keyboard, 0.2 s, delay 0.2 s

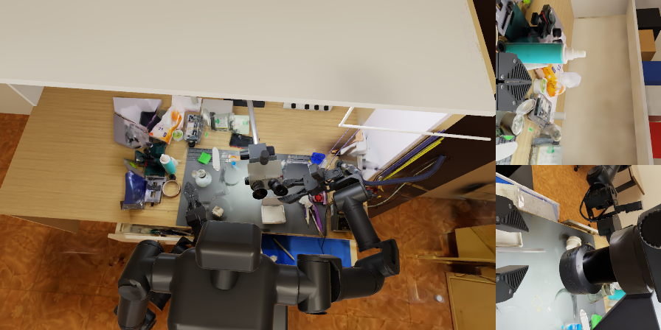R 155 1198 335, -85 51 -16, -5 24 97, 44. L -242 1213 377, -34 9 94, 94 0 34, 0. Camera 1326, 1 93 36, 100 -1 0

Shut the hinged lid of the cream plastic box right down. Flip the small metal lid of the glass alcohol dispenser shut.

R> a4 f11 s2 x12 L> a2 f1 w16
